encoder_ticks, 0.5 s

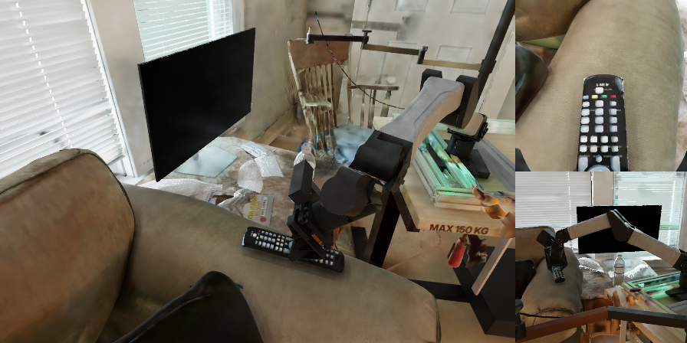R joints 61 155 136 -36 39 41, 372 490 168, 76 7 -65, 11 -99 2, 44. Camera 305 924 638, 27 -79 -55, -95 -32 0
2738,3816,3593,1634,2490,2516,44

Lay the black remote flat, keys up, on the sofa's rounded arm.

2741,3827,3598,1638,2498,2519,0
